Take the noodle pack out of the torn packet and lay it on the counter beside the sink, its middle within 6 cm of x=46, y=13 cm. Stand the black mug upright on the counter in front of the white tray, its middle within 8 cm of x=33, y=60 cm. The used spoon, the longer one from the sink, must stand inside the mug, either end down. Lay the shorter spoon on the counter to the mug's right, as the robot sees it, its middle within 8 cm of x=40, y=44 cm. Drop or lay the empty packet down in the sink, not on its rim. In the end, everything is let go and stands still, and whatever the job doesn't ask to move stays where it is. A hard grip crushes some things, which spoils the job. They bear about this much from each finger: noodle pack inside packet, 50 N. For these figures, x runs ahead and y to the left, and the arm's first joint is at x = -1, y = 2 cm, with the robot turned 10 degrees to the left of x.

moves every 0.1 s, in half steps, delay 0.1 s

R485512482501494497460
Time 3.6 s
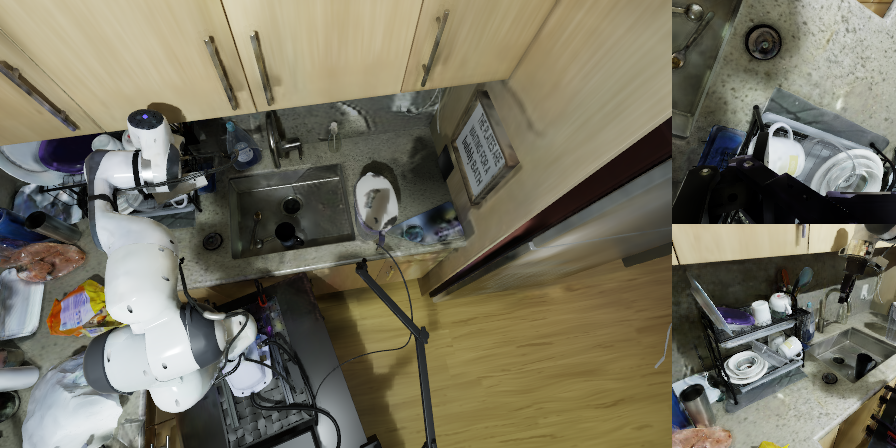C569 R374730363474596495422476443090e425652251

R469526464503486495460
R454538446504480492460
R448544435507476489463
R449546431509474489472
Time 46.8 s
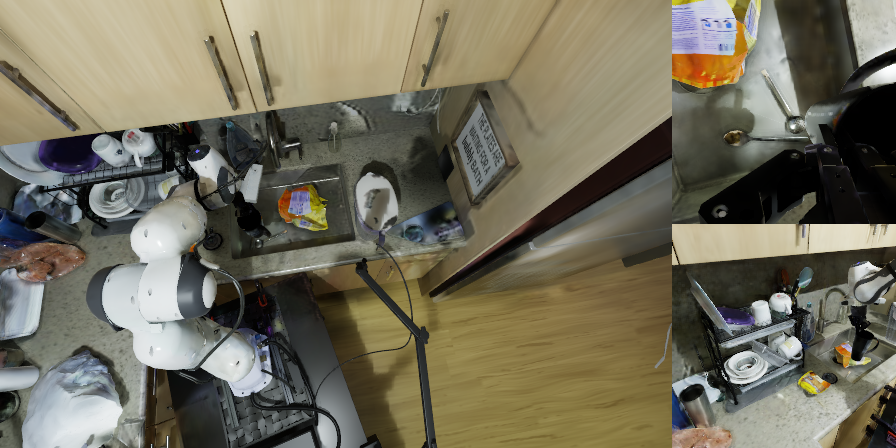C569 R422781372521597493492494400007e416654275

R415470468499508503493
R428472476499506503493
R426470474498506501493
R423468471498506501493
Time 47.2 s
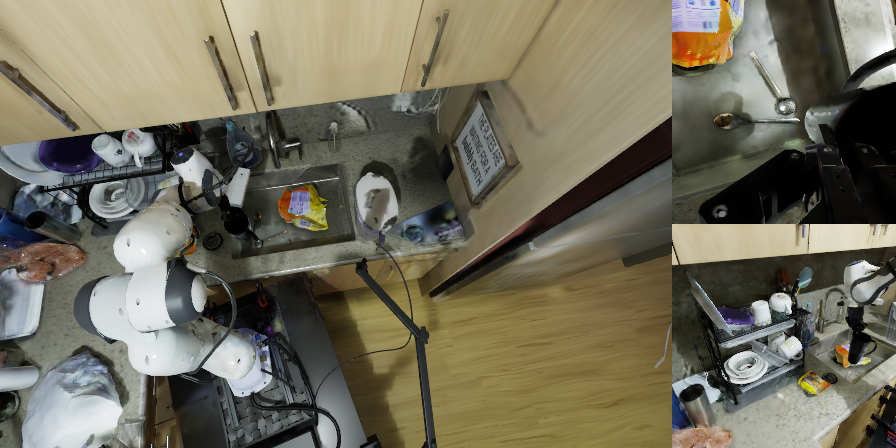C569 R412779368521598492490494401007e412654271

R413468468499508503493
R428470474501506502493
R428470474501506502493
R423468471500506500493
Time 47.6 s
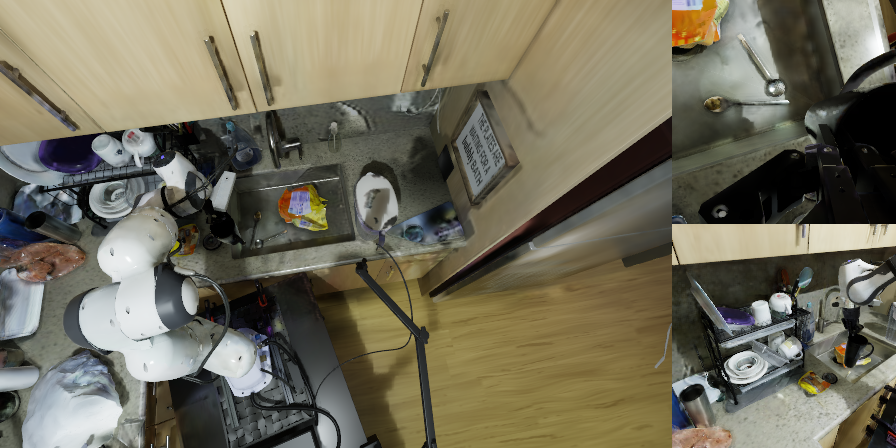C569 R401777363520598491487494401007e410653268

R413468468499506503493
R426470474
R424470475499506503493
R421468474499506503493
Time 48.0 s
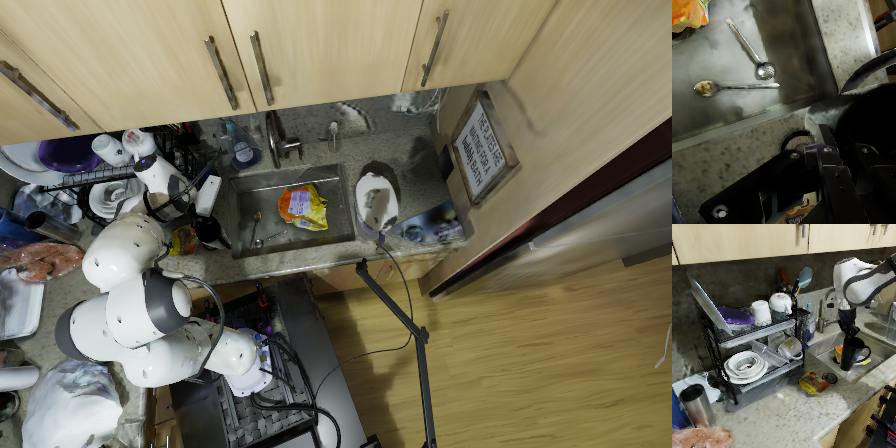C569 R389775358520597491484494401007e407653264

R409468469499508503493
R423468478499506503493
R418468477499506503493
R414466476497506503493
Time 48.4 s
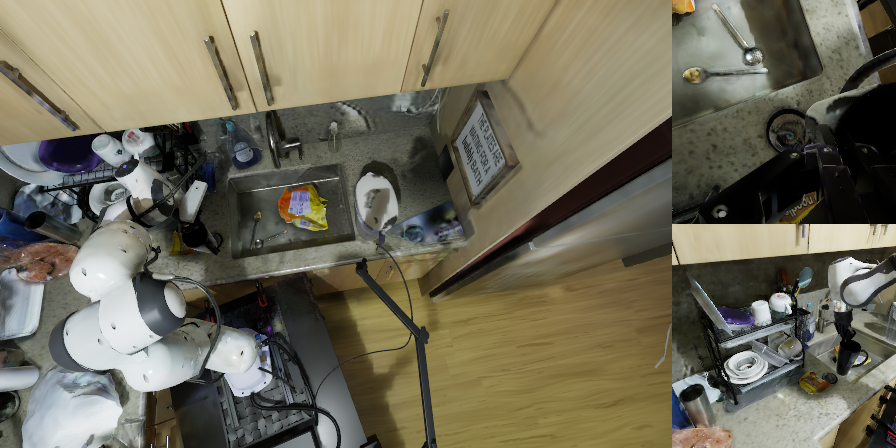C569 R379773353521597491481495402007e405653261

R402466474497506503493
R418468481497506503493
R413468481497506503493
R408470478496506506493
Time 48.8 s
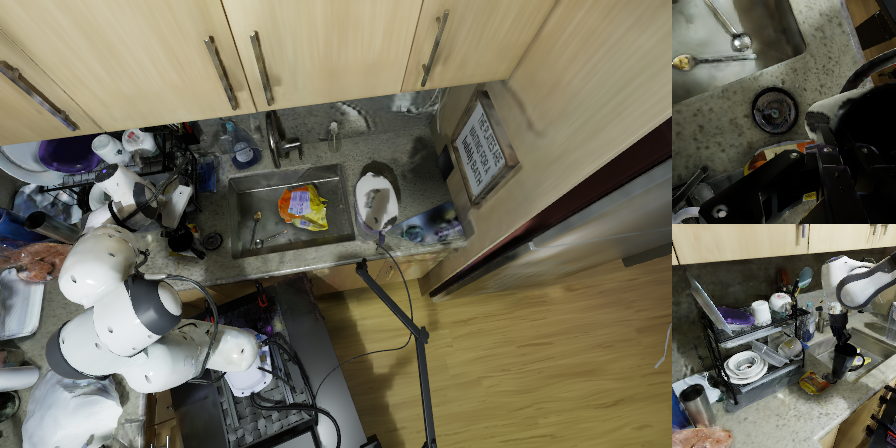C569 R369772349521597491478496402007e404653260

R399472475496506506493
R411476481496506506493
R408478478494506506493
R402480478494506506493
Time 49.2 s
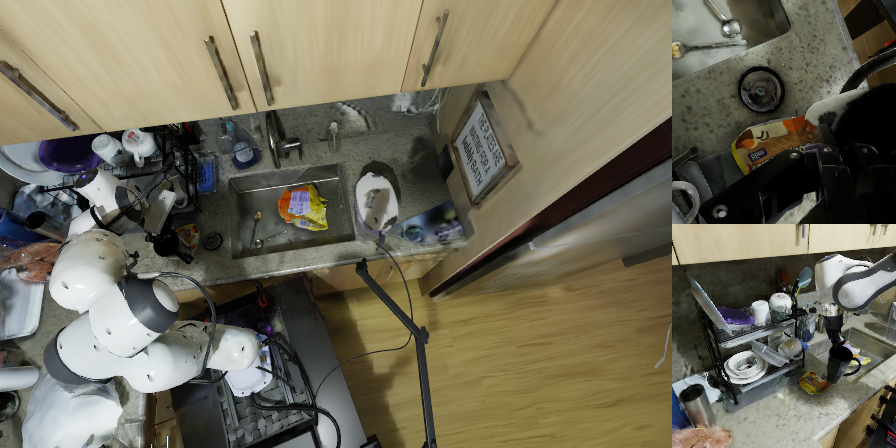C569 R358770344521597492476497403007e403653259

R392480475494506506493
R407482481493506504493
R404482478491506505493
R402482478491506505493
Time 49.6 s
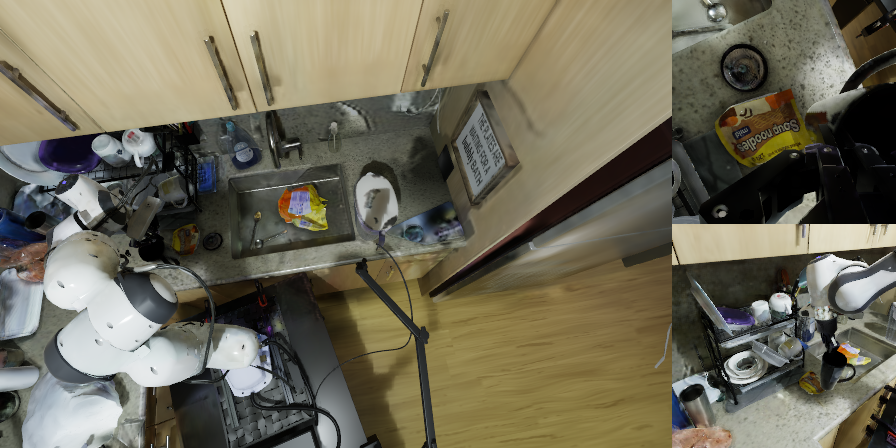C569 R348769340520598491473497404007e403653261

R393482477493506504493
R410482484493504504493
R408484483492504503493
R405484481494506502493
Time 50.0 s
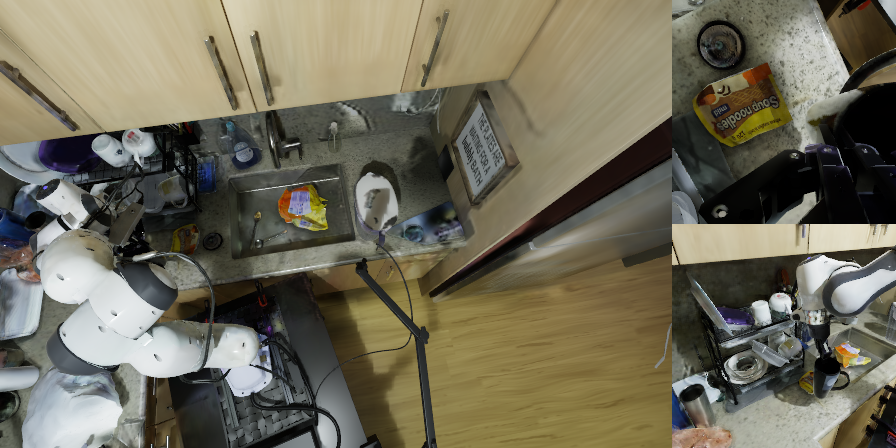C569 R336769335519598490470496405007e402654266

R394484479494506502493
R408484485493504504493
R406484483493504504493
R404484484492506503493
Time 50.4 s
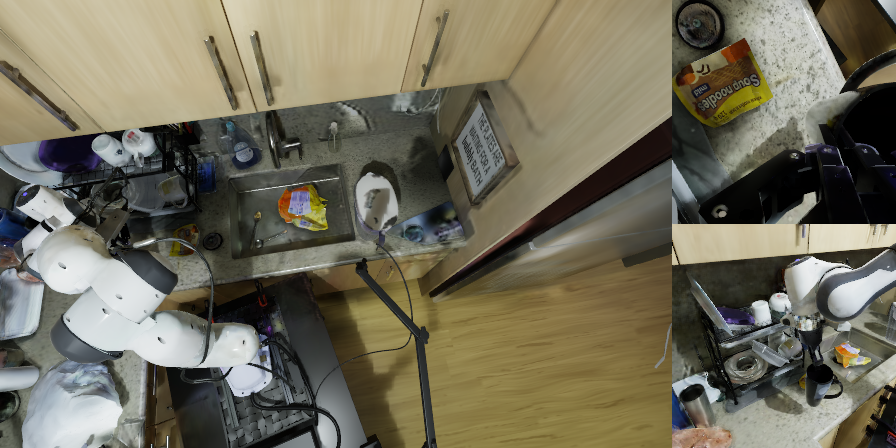C569 R325769330519598490468496405007e400656272

R396484480492506503493
R410484484492506503493
R406490483492506503493
R402492485492506503493
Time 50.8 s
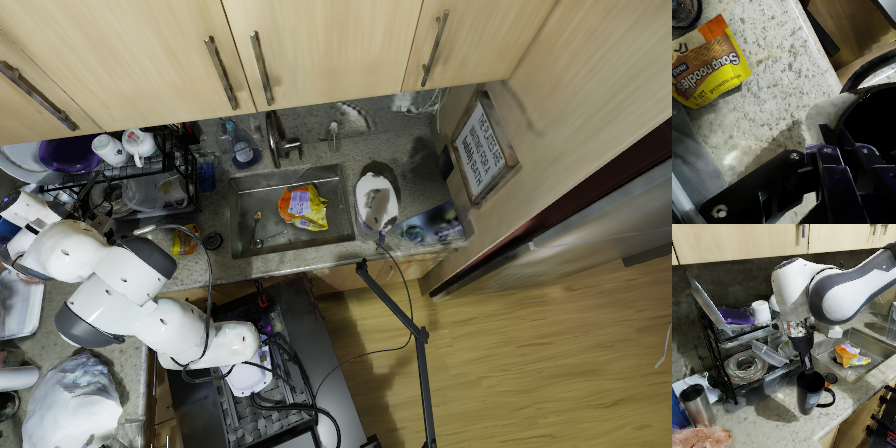C569 R314770326518598489465496406007e398658279

R392496482492506503493
R409496487492506503493
R408502489492506503493
R407508493492508501493
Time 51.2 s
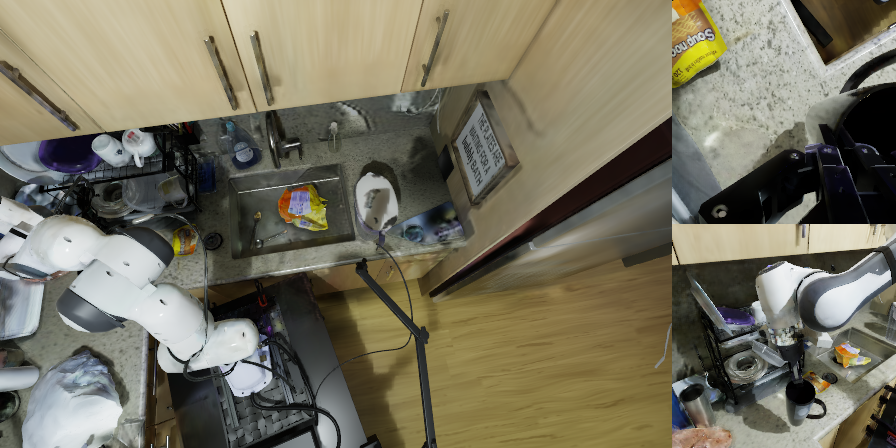C569 R302771321517598489463496407007e393662286

R398512492494508500493
R413508493492506501493
R411514494492506501493
R408520495494508500493
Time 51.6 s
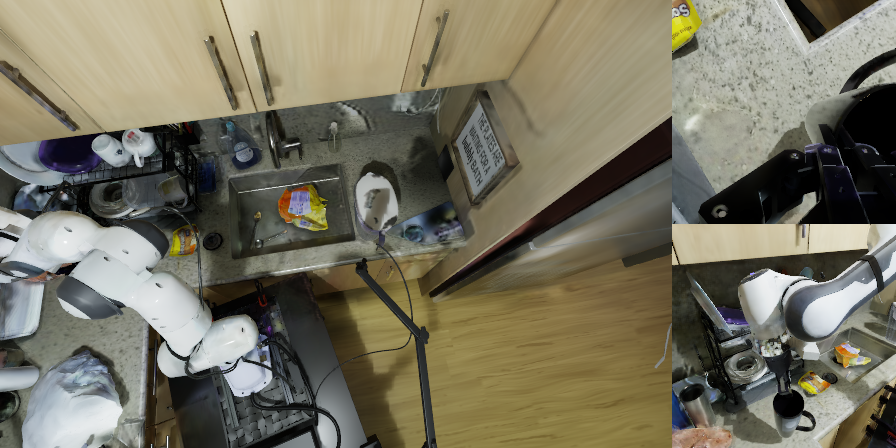C569 R292773318517598489461496408007e388666291

R399526496494510500493
R417520498494508500493
R416524497494508500493
R415528499494508500493
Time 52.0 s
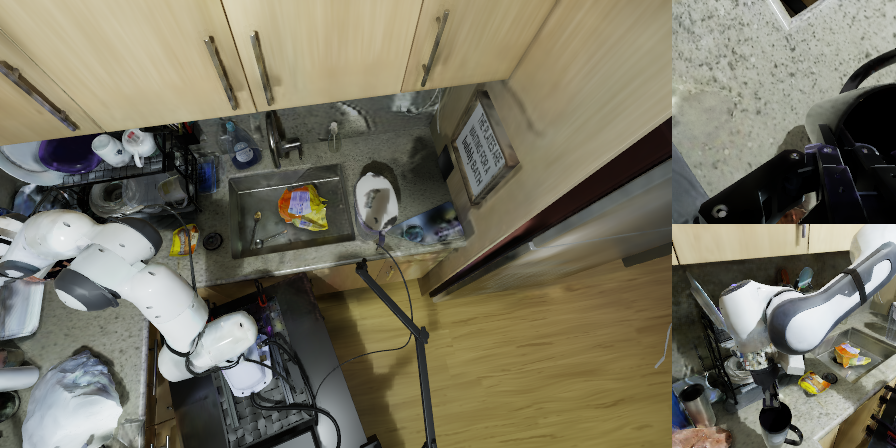C569 R281777316516598488459495409007e381673295

R423524503494506500493
R429532501493506498493
R436538503495506497493
R449530507495506497493
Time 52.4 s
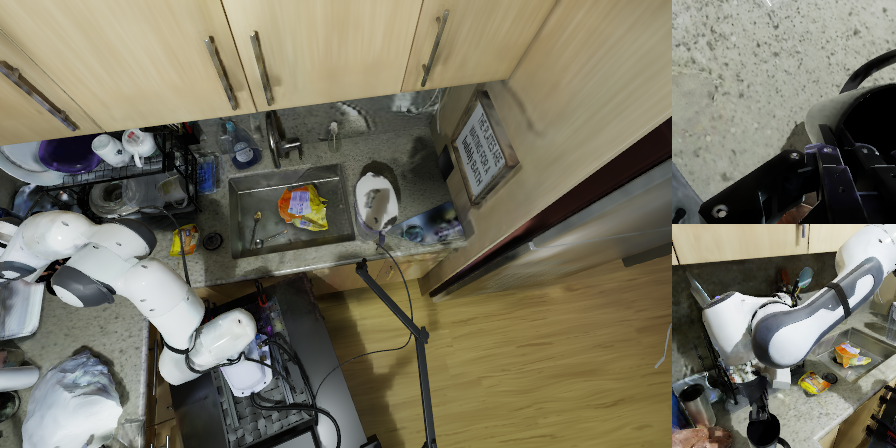C569 R271783313515598487457495410007e373680298

R458532508495506497493
R467532509495504497493
R475526513
R479526511
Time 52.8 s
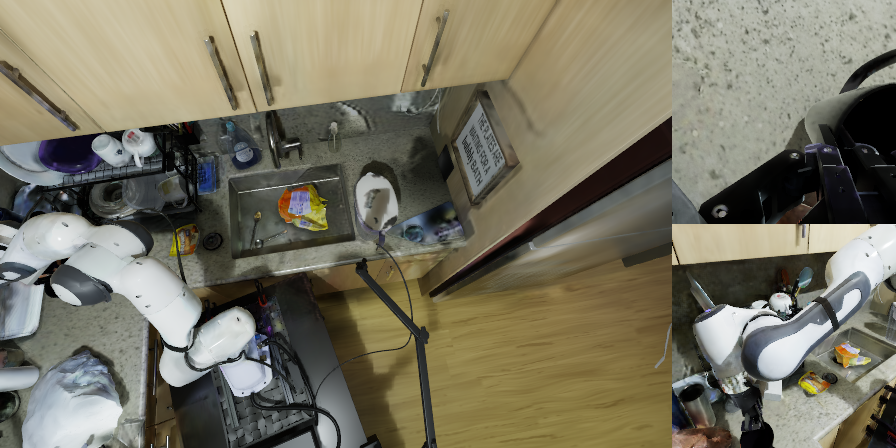C569 R268788313516598486456495410007e369684299

R483524512
R483524512
R483522512
R482518510
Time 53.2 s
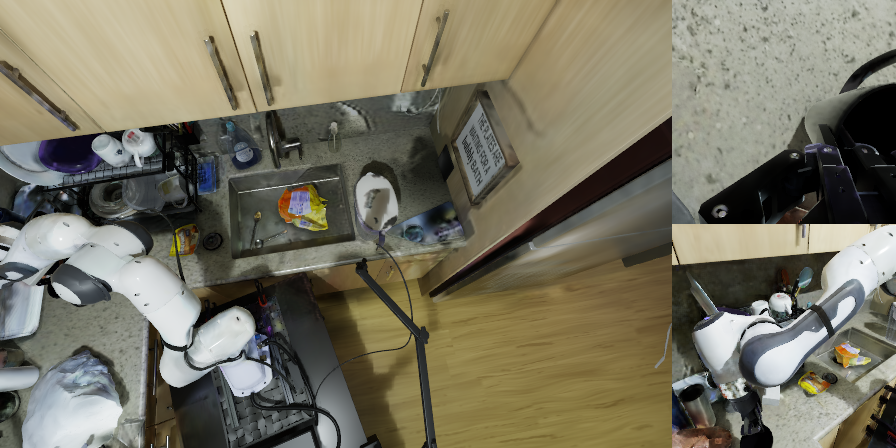C569 R268791313517598486456495410007e368686300

R482518510
R480520511
R481522513
R481518513
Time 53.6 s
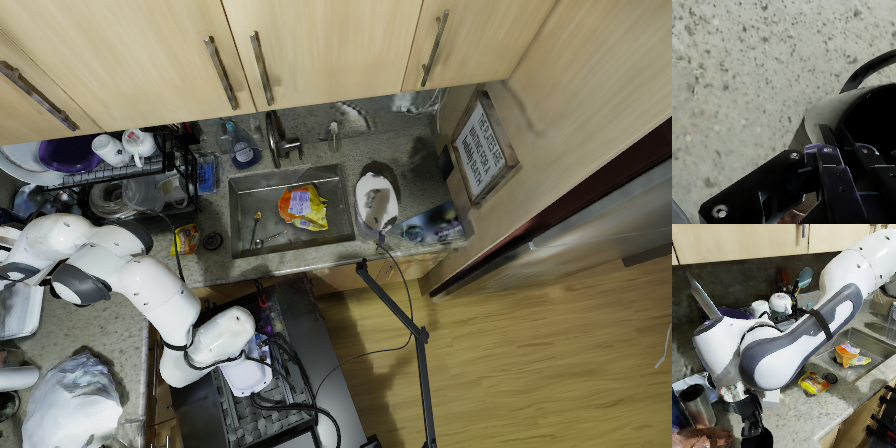C569 R268793313517597486456495410007e367687300

R482512510
R482508510
R482506510
R482506510
R482506510
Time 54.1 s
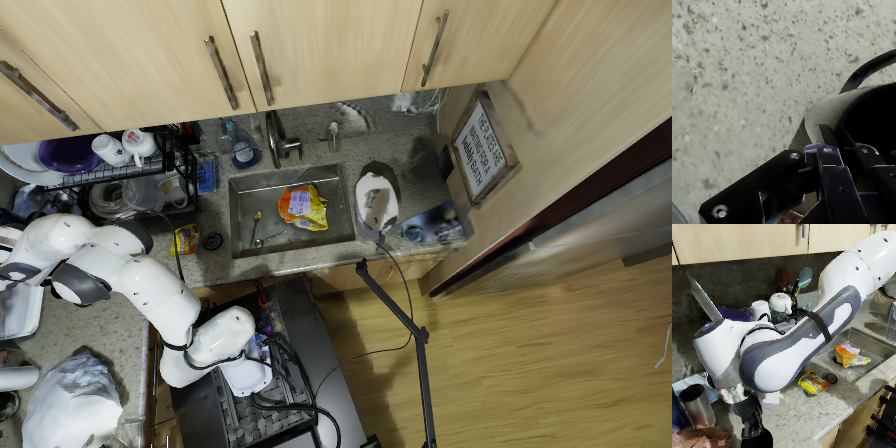C569 R267794313517597486456495411007e367688300

R484506510
R489506506
R494506502
R499506498
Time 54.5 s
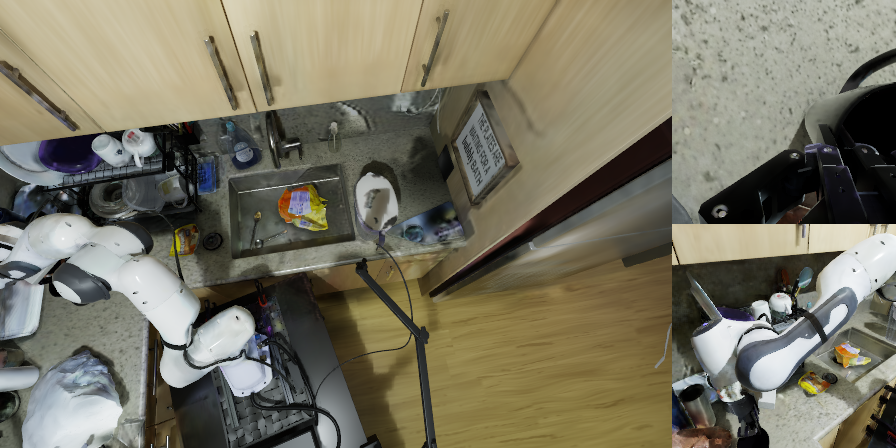C569 R265794314516598485455494411007e366689301

R503506497
R507504496
R507504496
R507504496
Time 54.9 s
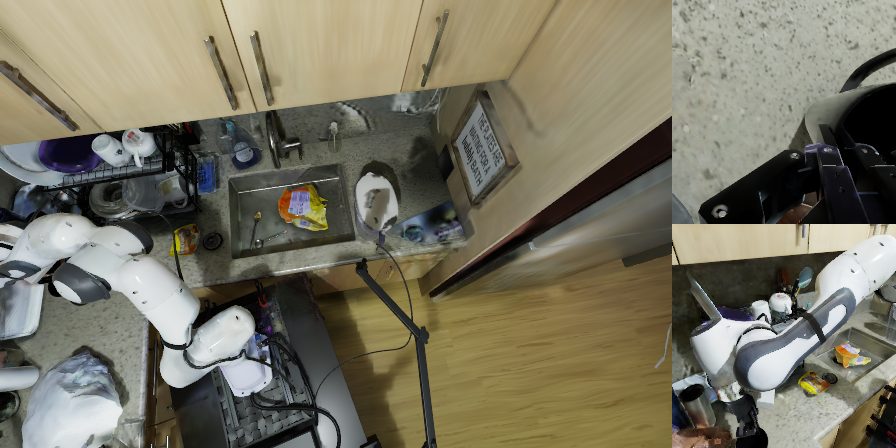C569 R264794315515598485454494411007e365690301

R507504496499500498529
R507504496499500498529
R507504496499500498528
R504502499500500500519
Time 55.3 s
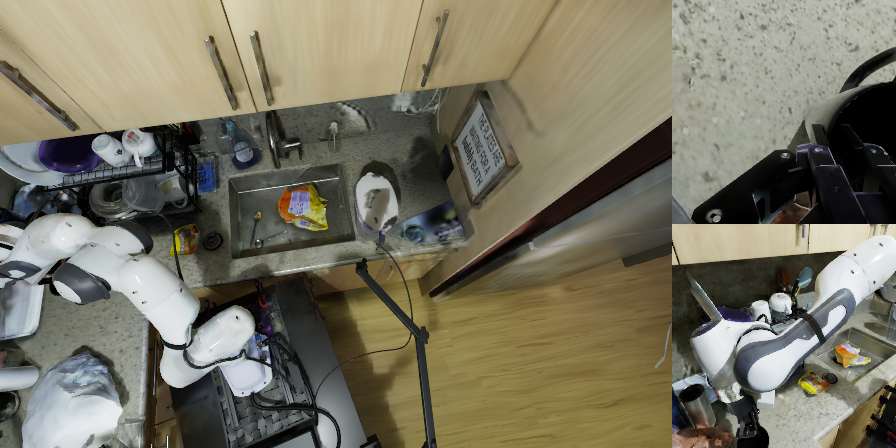C569 R265795314516597485455494411021e365690301

R503496501501502502510
R501494504
R501494504
R501494502
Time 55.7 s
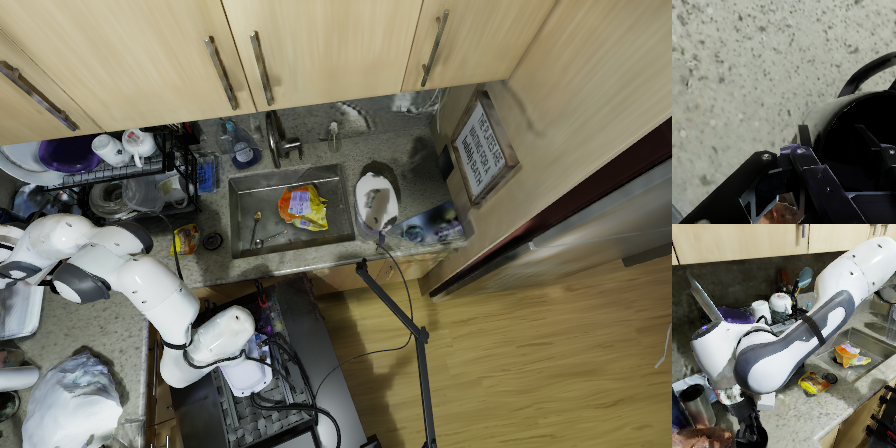C569 R265795314516597484454493411036e365690301

R501494502
R501494502
R503496501
R504498501
R504500501
hold
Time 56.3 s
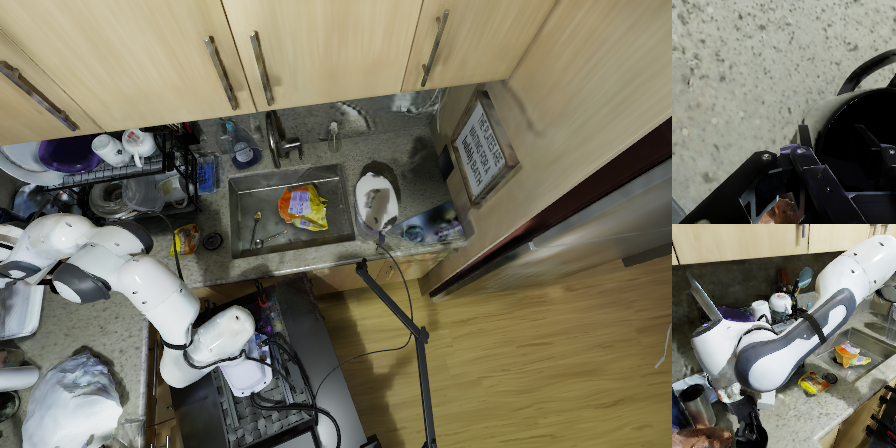C569 R265795314516598485454493412036e366690301

hold
hold
hold
hold
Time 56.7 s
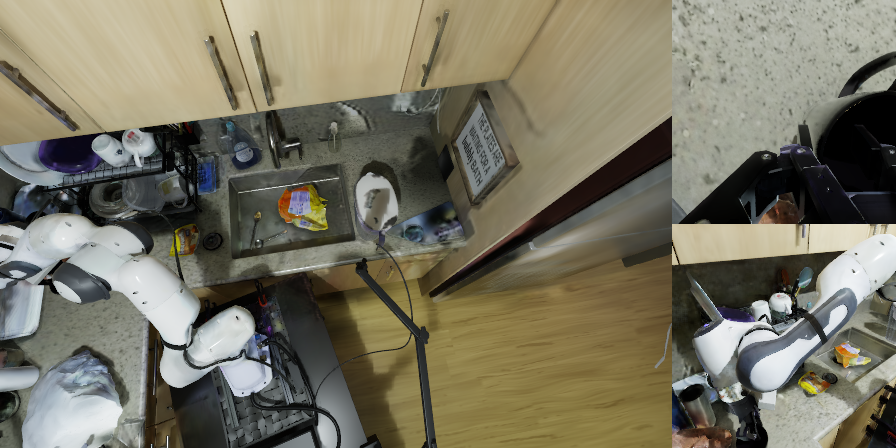C569 R265795314515598485454494412036e366689300

hold
R498474501
R496450501
R501410510500498500500
R510380518499494498500
R536406532499488498500
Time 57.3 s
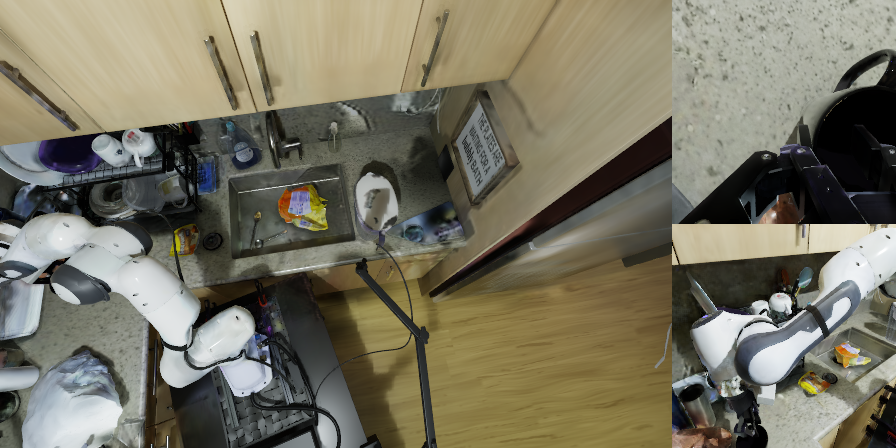C569 R265786315514598485453494412036e368686299

R557446544500482500500
R576488550500480500500
R589518550497478499500
R587530546498478501500
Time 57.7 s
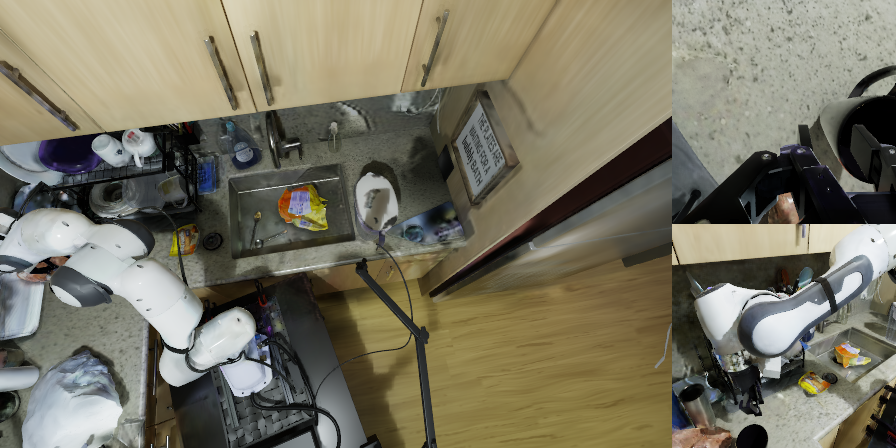C569 R274779323515598488459495409036e374680298

R584530543499476503500
R560520526501482502500
R558516527501480504500
R559516531503478503500
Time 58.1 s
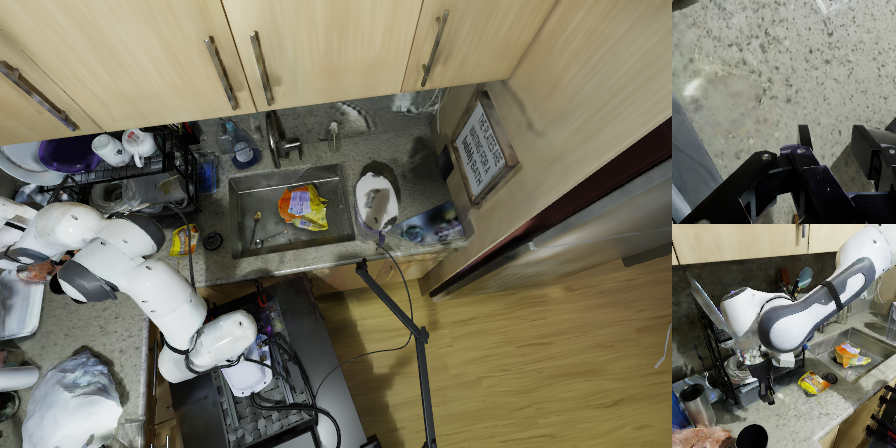C569 R285784330516598488465494406036e380676300

R568518538504476505500
R555514532503482503500
R559514537503480503500
R560516539505478503500
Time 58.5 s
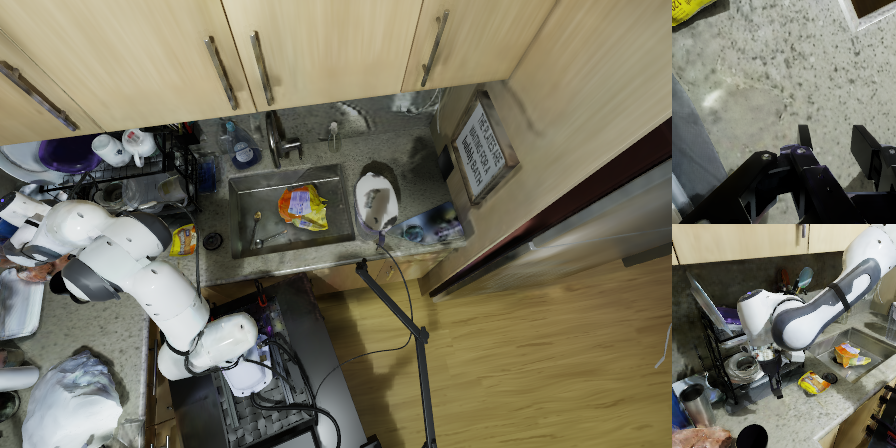C569 R294788335515598489471494404036e385673299

R567520547506476504500
R553514537505480503500
R553518539505478503500
R556520540507476502500
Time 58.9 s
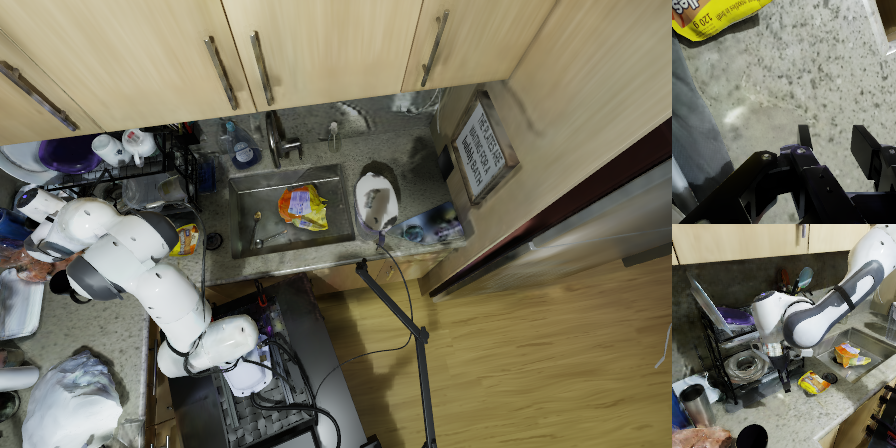C569 R303791340514599491477494403036e389671299

R562526547508474504500
R546518537505478503500
R546528535505478503500
R542538536507476502500
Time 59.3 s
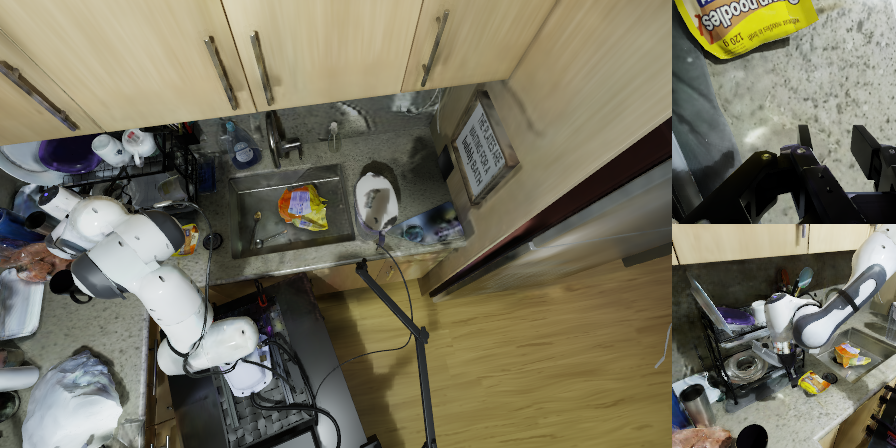C569 R313796347513599493484495401036e393670300

R547552539508472504500
R533540529505476503500
R528548526503476503500
R522558526503476503500
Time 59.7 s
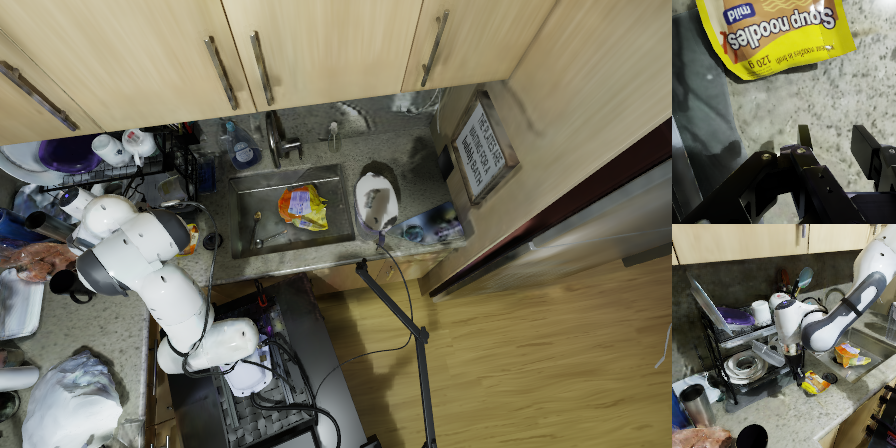C569 R320802351513599496491497400036e395670301

R518570528504474505500
R515578525503476503500
R510576522501478504500
R505566520501478504500
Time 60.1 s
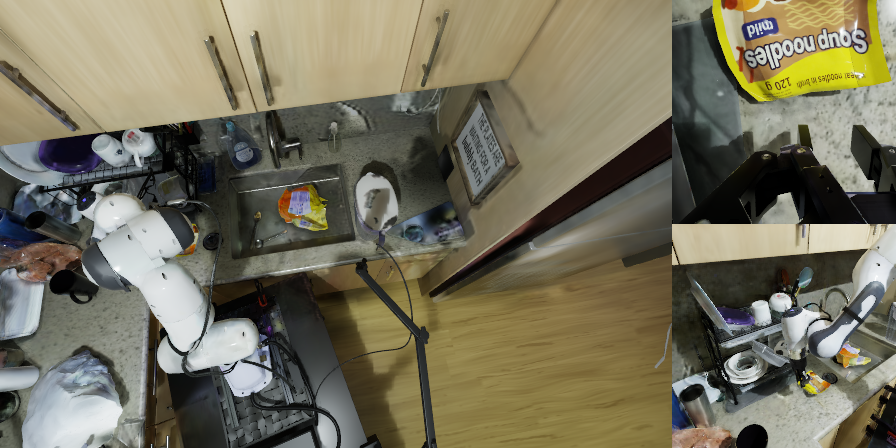C569 R327813354512599499499499400036e395672304

R495548516501482504500
R489540512501484504500
R487534511501486502500
R486532509501486502500
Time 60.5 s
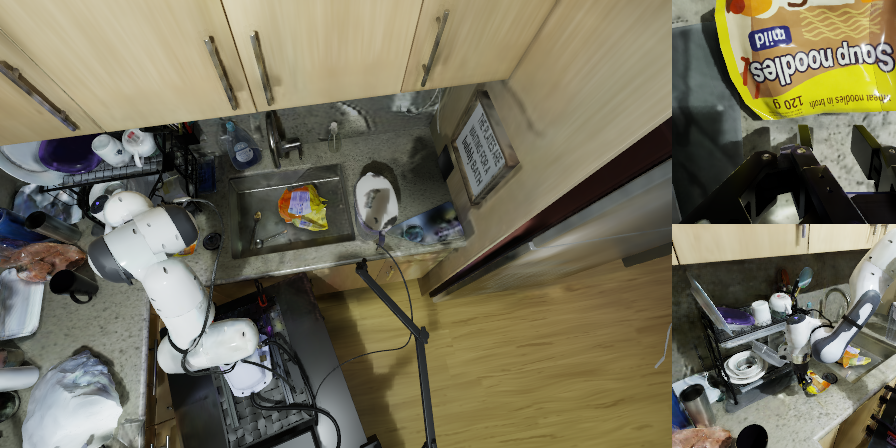C569 R329818355511599499502499400036e395675307

R486532509501488502500
R484530510501488502500
R484524508503488501500
R481524506503488501500
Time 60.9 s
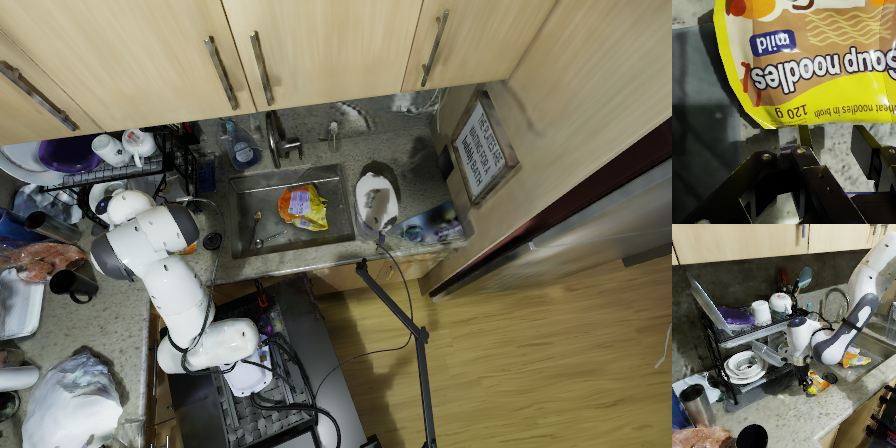C569 R330822356511599499503499400036e395676309

R481524506503490501500
R482526504502490499500
R482522504502490499500
R480518505502490499500
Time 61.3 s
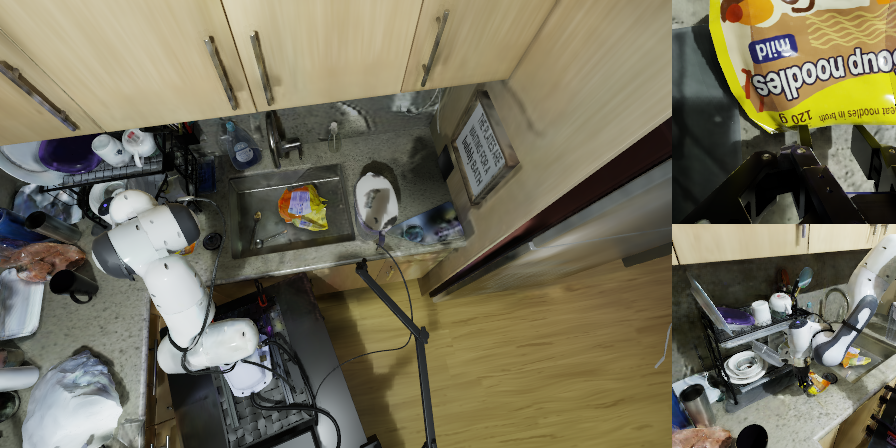C569 R331823356511599499504499400036e395677310

R479514505502492499500
R479512505502492499500
R479512505502492499500
R477512506502492499500
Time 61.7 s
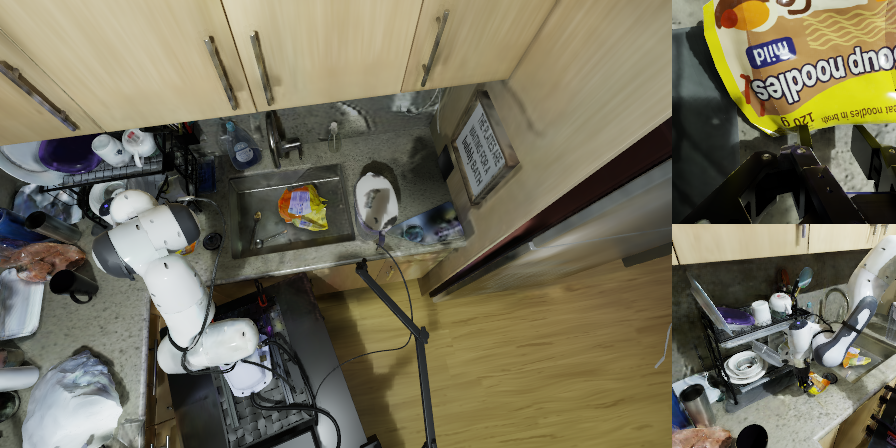C569 R331824356511599499505499400036e395678310

R479512507503494501500
R484508508
R490506508
R496502506
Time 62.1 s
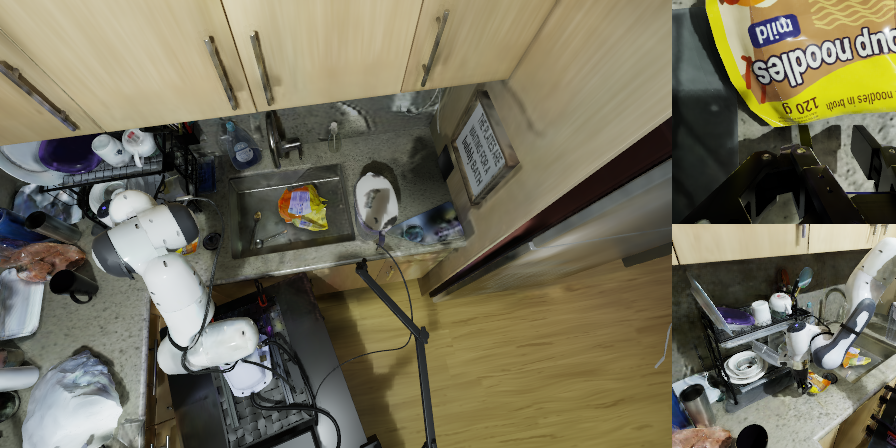C569 R328825356510599501508500400036e394679311

hold
hold
hold
hold
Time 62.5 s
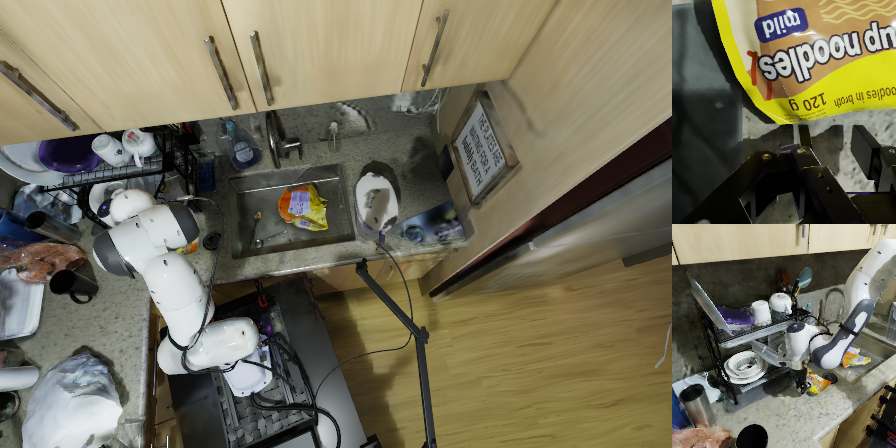C569 R328826357510599501507500400036e393680311

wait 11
R508498499
R515498501
R516498503
R521496506
R525496506
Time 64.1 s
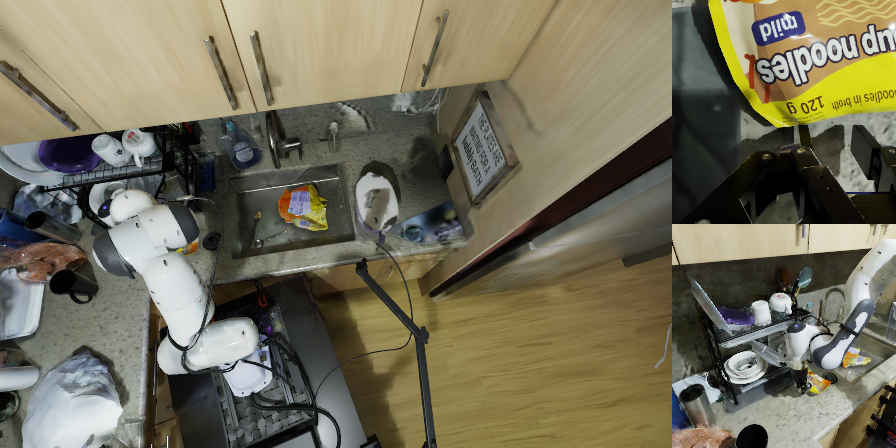C569 R329826357510599501507500400036e394679311

R525496506
R527496506
R527498506
R525498506
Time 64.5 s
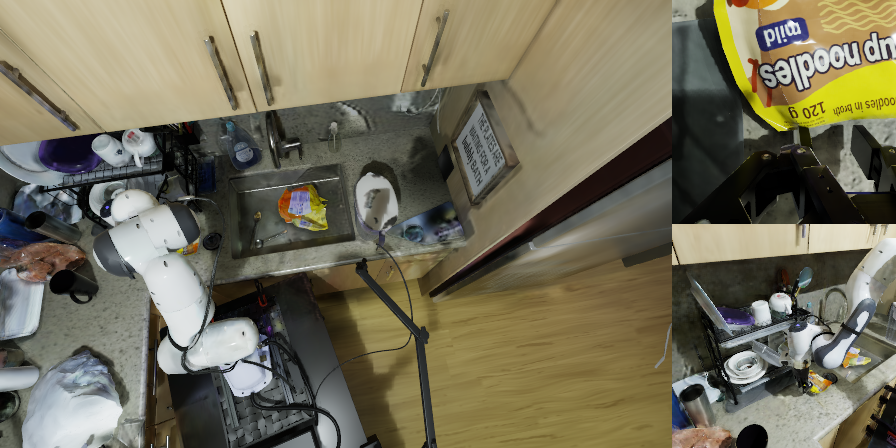C569 R331826357510599501506501400036e394679311

R518498504
R514498504
R511498502
R511498502
